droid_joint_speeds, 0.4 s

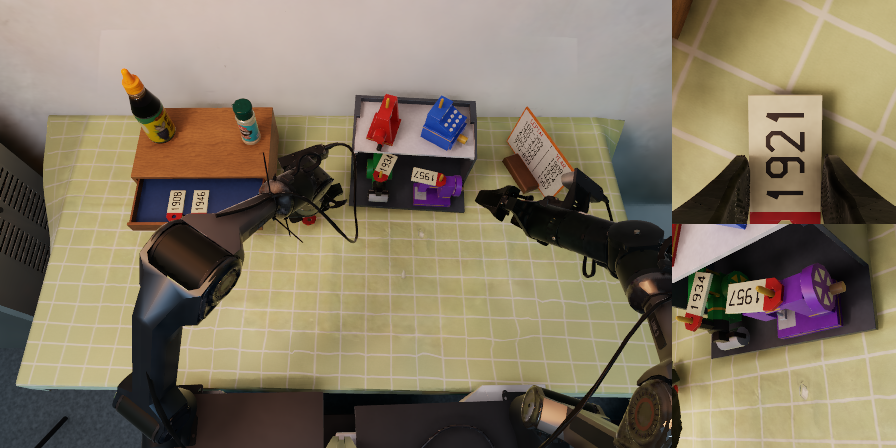R joints -20 78 -39 65 43 -45, 325 -251 171, 58 47 -67, -8 -78 -62, 95. L joints -35 122 -82 14 47 -66, 386 97 31, 21 10 -97, 40 -92 0, 29. Camera -13 19 861, 40 2 -91, 2 -100 -1

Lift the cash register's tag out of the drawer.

[0.00, 0.00, 0.00, 0.00, 0.00, 0.00, 0.04, 0.00, 0.01, 0.00, 0.00, -0.01, 0.00, 1.00]
